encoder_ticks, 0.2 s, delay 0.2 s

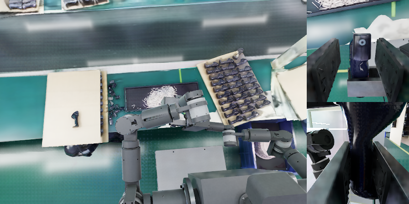R joints 138 -93 -1 78 56 18 -96, 323 186 191, 14 97 19, 1 19 -98, 17. L joints -16 92 -15 -76 -97 113 -72, 376 173 225, 7 10 -99, -14 -98 -11, 32. Camera 168 293 1139, 27 -2 -96, -8 -100 0
3622,984,2039,2932,2682,2248,952,17,1868,3096,1877,1182,943,3329,1230,32

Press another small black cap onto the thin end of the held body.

3623,983,2040,2935,2684,2248,954,0,1836,3110,1862,1213,925,3347,1241,32
